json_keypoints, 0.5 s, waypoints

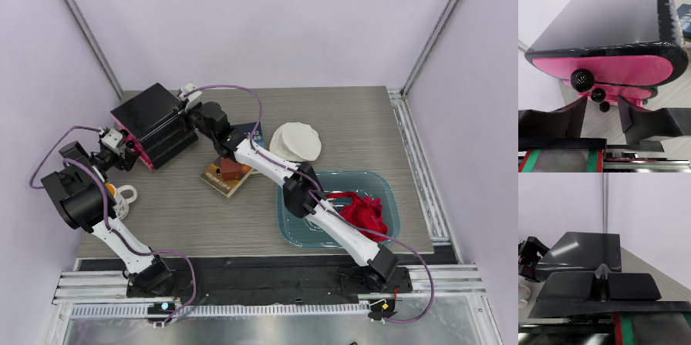R 499 282 201, 64 76 5, 76 -64 -1, 0. L 431 455 94, 85 -48 -24, -53 -82 -24, 61. Camera -182 17 951, 51 0 -86, -1 -100 -1
{"right": {"points": [421.9, 190.6, 195.3, 491.5, 288.7, 201.0, 506.8, 275.8, 200.8]}, "left": {"points": [329.3, 511.7, 122.9, 409.6, 421.8, 84.1, 452.1, 487.6, 103.5]}}

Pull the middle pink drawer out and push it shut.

{"right": {"points": [421.3, 189.5, 174.5, 491.0, 287.7, 171.1, 506.3, 274.8, 170.9]}, "left": {"points": [332.8, 515.1, 127.7, 415.5, 428.1, 87.1, 456.7, 494.6, 110.9]}}
